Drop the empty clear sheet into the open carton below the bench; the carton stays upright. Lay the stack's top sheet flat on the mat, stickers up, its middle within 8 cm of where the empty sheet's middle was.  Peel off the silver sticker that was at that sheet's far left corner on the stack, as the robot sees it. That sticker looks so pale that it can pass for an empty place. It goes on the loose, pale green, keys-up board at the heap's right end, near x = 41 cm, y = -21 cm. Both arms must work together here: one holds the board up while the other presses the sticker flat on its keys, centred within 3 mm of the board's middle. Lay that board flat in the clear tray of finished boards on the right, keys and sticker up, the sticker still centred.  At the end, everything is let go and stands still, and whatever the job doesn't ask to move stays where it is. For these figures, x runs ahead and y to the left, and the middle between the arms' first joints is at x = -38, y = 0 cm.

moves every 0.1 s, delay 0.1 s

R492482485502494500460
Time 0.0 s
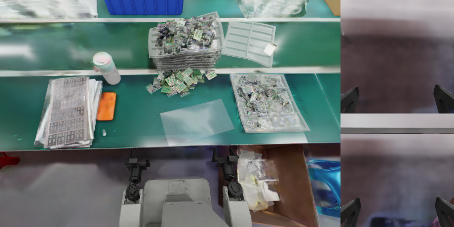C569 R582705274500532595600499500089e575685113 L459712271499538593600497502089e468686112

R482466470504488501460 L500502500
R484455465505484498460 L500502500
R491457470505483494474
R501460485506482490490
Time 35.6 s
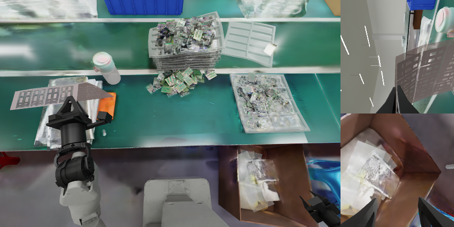C569 R674690217508578562571452551049e591689121 L428594301472499596500600501002e414691206

R493483526505501506500 L524500493501515500499
R495486522504501504500e517497501 L520502495500511499499
R494483525504500503500e521494499 L520501494501511499499
R493483524503500505500 L525499494501515500499
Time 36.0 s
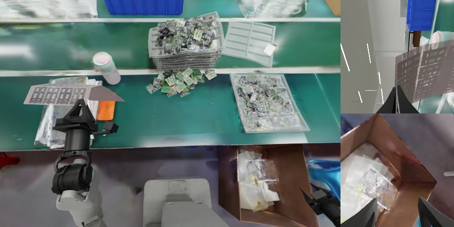C569 R671684227503574567575454547049e596690125 L436595299490498599500600502002e416693203

R495487518503500504500 L520501495500512500499
R494484523504499504500e518498506 L521500495500511500499
R492482527505500506500e521497506 L528499494501515499499
R495486520503500504500 L524499495501512499499
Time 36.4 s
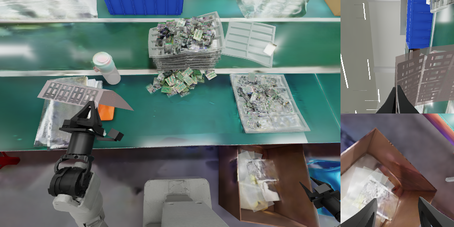C569 R668678235498571571578457545049e602690126 L446595297509498600500600502002e418694202

R496485519503500503500 L523500496501510499499e501501499
R492485523503500505500 L530500496501513500499e500500501
R492485523503499505500e520496507 L530501496500513500499
R493483522503497504500e524492504 L528500497500510500499
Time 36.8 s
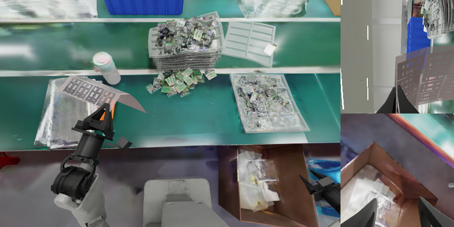C569 R665673243494568573581461543049e609689130 L458595295527497596502600502002e420694202

R494486519501497505500 L532499498501511500499
R493487520501498505500 L539498497501513500499
R495491514501498504500 L522498498501508499499
R494490514501498504500e518493504 L521497499501507499499
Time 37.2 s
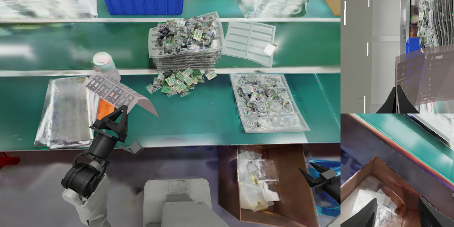C569 R662667250487565575582464545049e617688133 L471596294542498591501600502002e421694205

R493490516500497505500e523490504 L528498499501509499499
R492488520499496505500 L538499498500512500499e503497514
R496491513500497503500 L523497499501508500499e500497510
R495490514500496504500 L522497500501507500499
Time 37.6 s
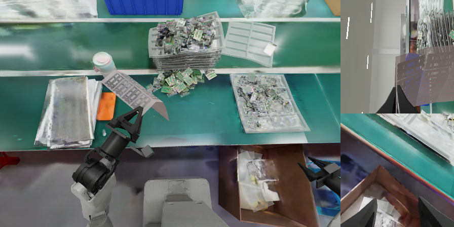C569 R659663256480564574582469549049e624685136 L483596293554497584502600502001e423694208

R492490516500495506500e523490508 L529499500501509500499
R491487521499495507500e528486510 L538500499500512500499
R495489514499497503500 L522497500500507499499
R495491513499496503500 L522497500501507499499
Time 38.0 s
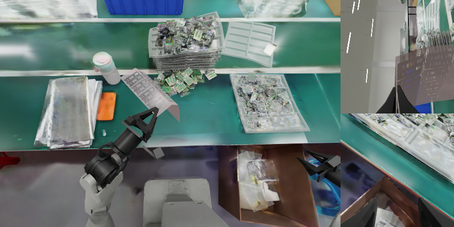C569 R655658263470562573581475554049e631683141 L494596292564498577501600501001e425694213

R492491516499495506500 L530498499501510499499
R491487520499494507500e524488514 L538500499500512499499
R495487515500496503500e521486507 L523496500500507499499
R495490513500497503500 L523496500501507499499e506496513
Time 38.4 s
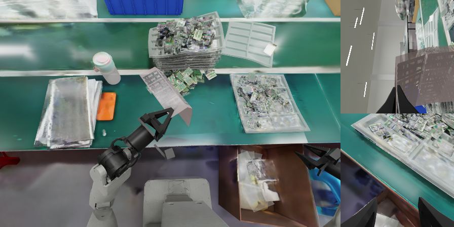C569 R651654269460560570578481560049e638680146 L506597292574498568502600501001e429693218

R493492515499496505500 L530498500500510499499
R491489519499495507500e521487516 L538501499500513500499
R495488515500496504500e520485509 L522498501500507500499
R496489514499496502500 L523496500501507499499
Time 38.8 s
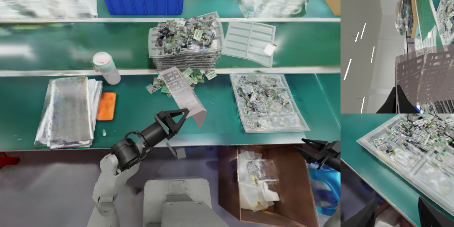C569 R648650274452557567575487565049e644677151 L518597291582498557502600501001e433692223

R492491516498495504500 L530498499500509499499
R490490519498494506500 L539499497500513499499
R494488514500496504500 L524496500500508499499
R493490515500496503500e516486511 L523499501500508499499
